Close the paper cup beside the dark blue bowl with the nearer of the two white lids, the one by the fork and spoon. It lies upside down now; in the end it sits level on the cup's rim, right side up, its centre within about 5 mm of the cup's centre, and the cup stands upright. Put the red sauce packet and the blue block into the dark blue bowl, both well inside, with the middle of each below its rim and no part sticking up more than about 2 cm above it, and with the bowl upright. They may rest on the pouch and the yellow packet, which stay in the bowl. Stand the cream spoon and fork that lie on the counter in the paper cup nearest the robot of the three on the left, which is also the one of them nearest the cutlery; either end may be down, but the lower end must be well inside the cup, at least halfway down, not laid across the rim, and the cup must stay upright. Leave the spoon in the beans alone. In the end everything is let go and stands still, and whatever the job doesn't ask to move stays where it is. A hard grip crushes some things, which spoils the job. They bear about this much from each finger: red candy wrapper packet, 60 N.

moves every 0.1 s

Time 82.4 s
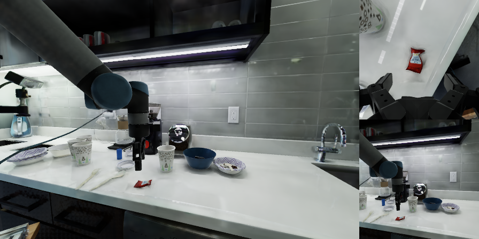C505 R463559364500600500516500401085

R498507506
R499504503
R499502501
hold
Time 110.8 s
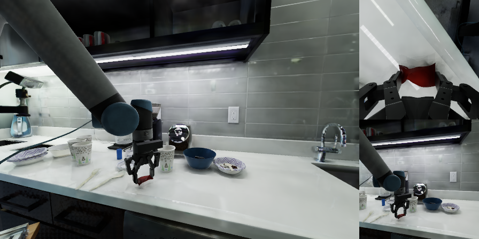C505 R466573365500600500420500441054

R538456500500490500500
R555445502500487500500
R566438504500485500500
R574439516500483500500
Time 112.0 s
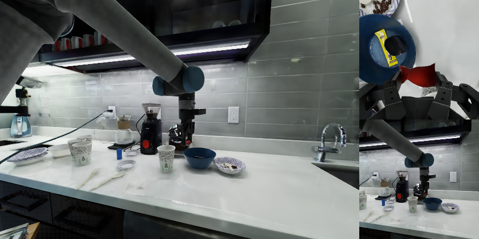C505 R511545396500600501449501414054

R542529576499485501500
R530551556499489501500
R519568537500493500500
R510570522500496500500
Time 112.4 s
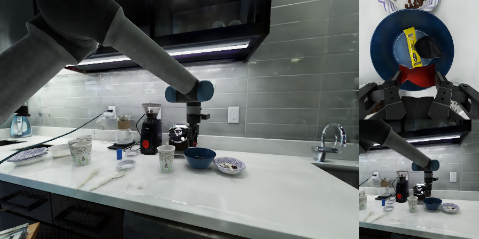C505 R520554410500600500458500409054

R505568511
R501558505
R499550502
R498536501
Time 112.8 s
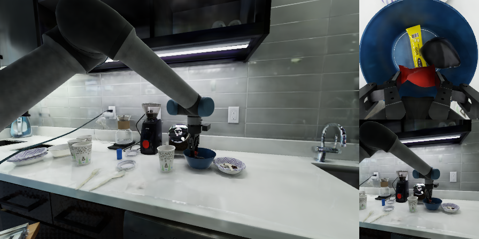C505 R521567413501600501459501409054

R497525500
R497517500499500501516
R497512500499500501516
R497510500499500501516
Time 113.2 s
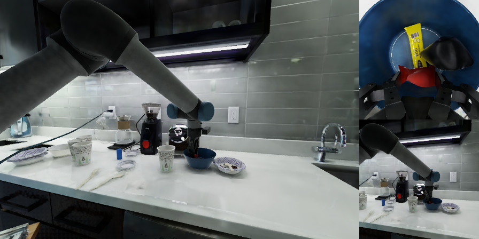C505 R521570413501600501459501409061

R497508500499500501516
R498507500
R498505500
R499503500
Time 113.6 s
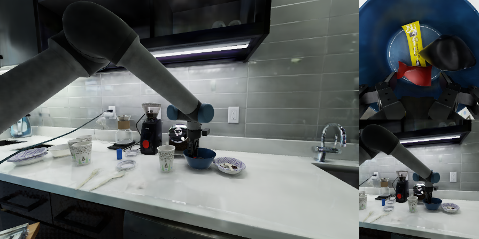C505 R521572413500600500459500409070

R500500500
hold
R501498500
R501498500
R501498500
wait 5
R500488500
R500478500
R498457499
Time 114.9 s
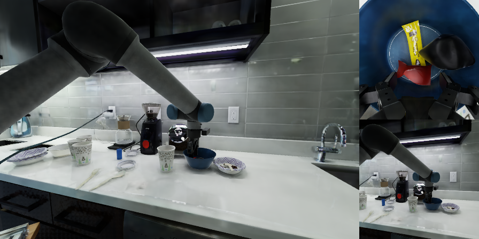C505 R521571413500600500459500409070

R495439499
R475433496500500500488
R456432493500500500488
R434438490500500500488
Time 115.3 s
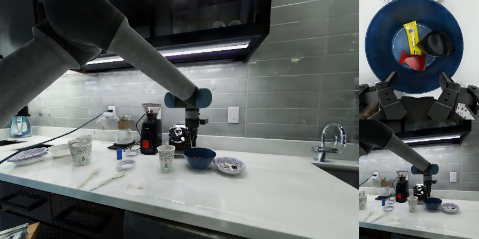C505 R516556412500600500459500409064

R417446488
R404455489
R397463490
R392474493
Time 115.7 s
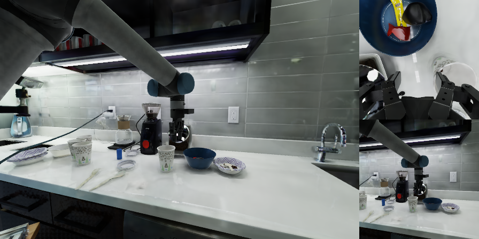C505 R495544410500600500459499409058

R389482497
R388492503
R388499509
R389506516
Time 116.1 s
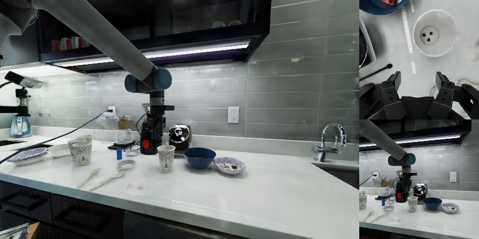C505 R469541410500600500459499409058

R391511522
R392515528
R394518533
R394520535
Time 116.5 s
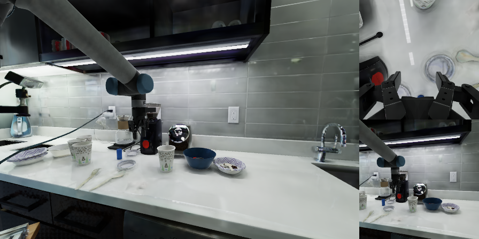C505 R443544417500600500459500409058

R395521537
R400522535
R405522534
R422519528
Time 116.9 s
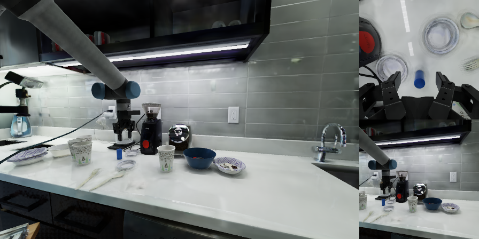C505 R420549426500600500459500409058

R437516523
R458511515
R474508509
R485505505
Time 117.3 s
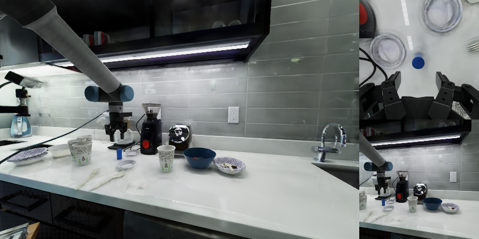C505 R408551430500600500459500409058

R492504502
R496504501
R498503501
R499502500
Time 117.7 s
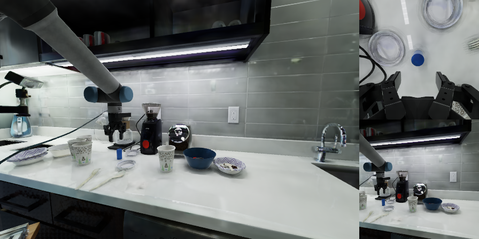C505 R407552430500600500459500409058

hold
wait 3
R506509498
R511518496
R513533495
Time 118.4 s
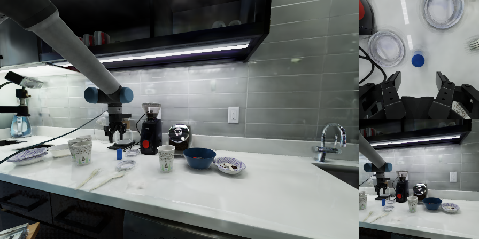C505 R408554430500600500459500409058

R514546494
R511548495
R507547496
R504535497
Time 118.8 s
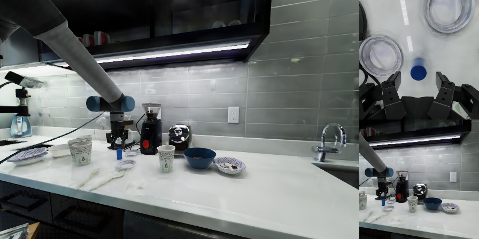C505 R410564429500600500459500409058

R502523498
R502513498
R501507499
R501504499500500500460
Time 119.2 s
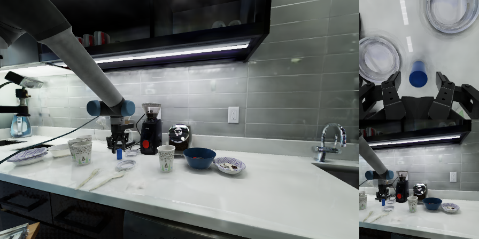C505 R410568429500600500459500409058

R501502499500500500460
R501502499500500500460
R501501499500500500460
R500500499500500500460
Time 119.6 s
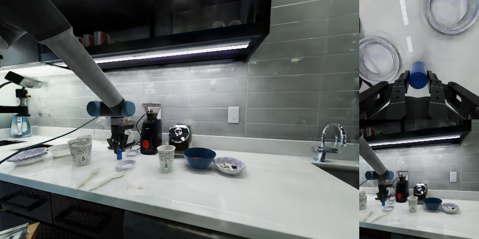C505 R411569429500600500459500409029

R500500499500500500470
R500498499500500500473
R500498499500500500473
R500498499500500500473
R500498499
R500498499
R500498499
R499498499
R499498499
R499498499
R499498499
R499498499
R499498499
R499498499
R500498499
R500498499
R501488499500496500490
R502477499500493500490
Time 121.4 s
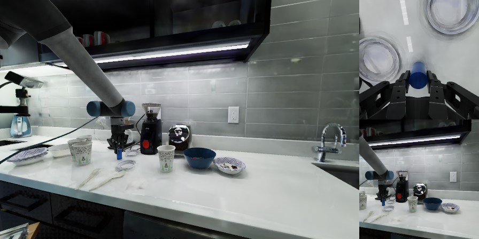C505 R411568429500600500460500408027

R519463494500485500490
R535450491500479499490
R556444486501473499490
R573441482501470499490
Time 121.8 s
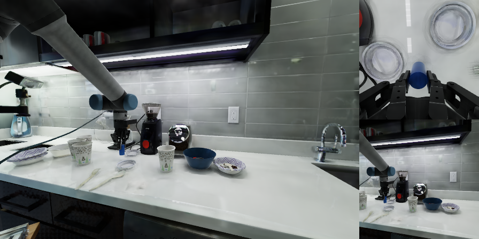C505 R418559426500600499475499403027

R584440479501467499490
R591440477501466500490
R595442476501466500490
R597443475501465500490
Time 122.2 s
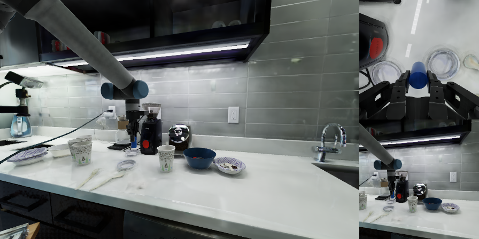C505 R439547421499600499502499400027

R600449474501465499490
R602454474501465499490
R605464473501465499490
R607471472501465499490
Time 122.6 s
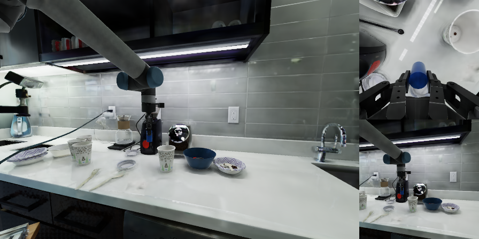C505 R463537415499600500531500405027

R608479472501465499490
R609486471500465499490
R609490471500465500490
R609493471500465500490
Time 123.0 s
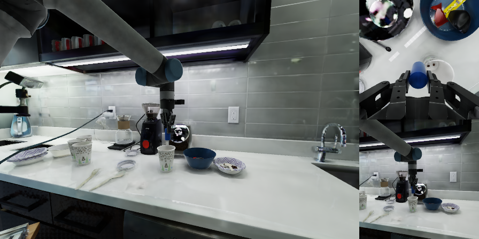C505 R489533408500600500557500418027

R604494472500466500490
R599495473500468500490
R581496478500474500490
R565496483500479499490
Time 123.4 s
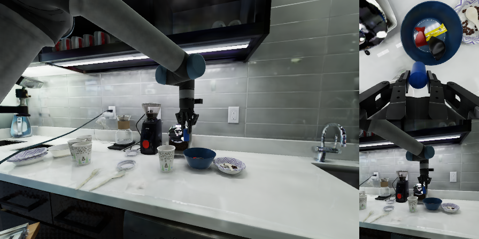C505 R512533402500600500577500436027

R543497489500486499490
R527497493500492499490
R515497496500496500490
R507498498
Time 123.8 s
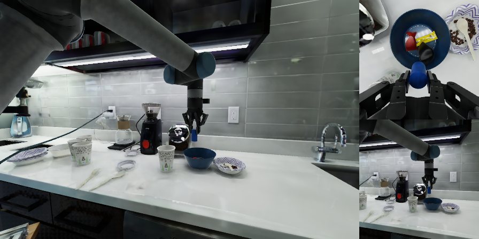C505 R520533400500600500582500443027

R504498499
R502498500
R501498501
R500498501
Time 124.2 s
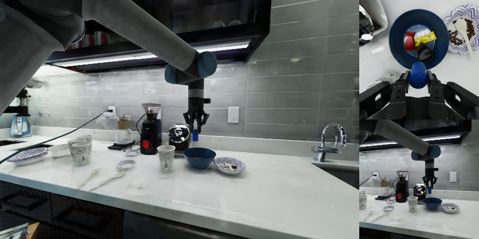C505 R521532399500600500582500443027

hold
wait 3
R506506508
R512512516
R526526533
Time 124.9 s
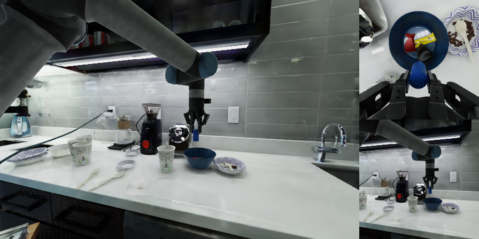C505 R522533401500600500582500443027

R537537548
R539558550
R538575549
R527579535
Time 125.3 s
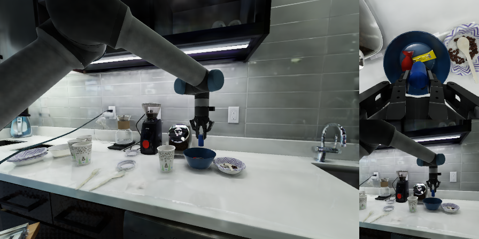C505 R531545412500600500582500443027

R517578523
R509566513
R504555507
R502538503
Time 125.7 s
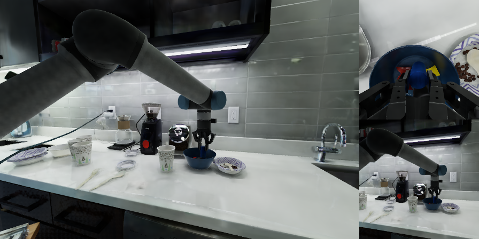C505 R534561416500600500582500443027

R500525501
R499515500500500500519
R499508500500500500519
R499505500500500500519
